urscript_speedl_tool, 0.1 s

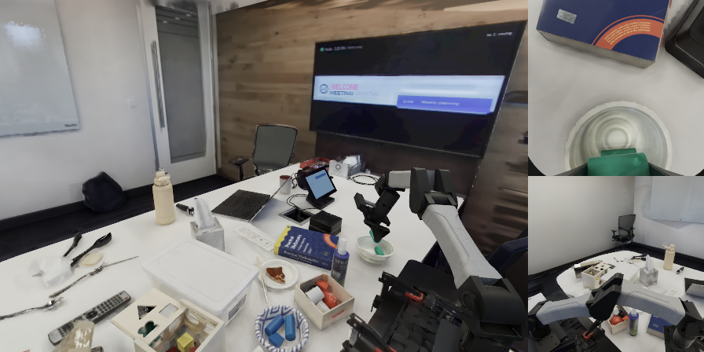R 466 556 888, -31 94 13, 16 -9 98, 59. Camera 669, 1 34 94, 100 -3 0

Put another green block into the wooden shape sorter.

speedl(in_tool([0.055, 0.027, -0.142, -0.18, -0.01, -0.06]), a=5)
rq_move(194)
